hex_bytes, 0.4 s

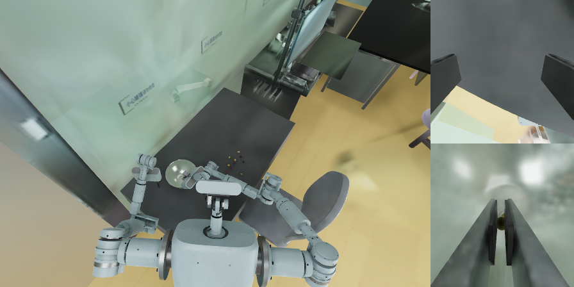R -164 1385 656, -46 83 32, 56 0 83, 7. L -364 1334 591, 0 100 -4, 100 0 -5, 88. Camera 1444, 2 83 56, 100 -3 0

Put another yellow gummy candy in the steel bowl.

7C280D86C7FA8077FFFFF800800800800800800035
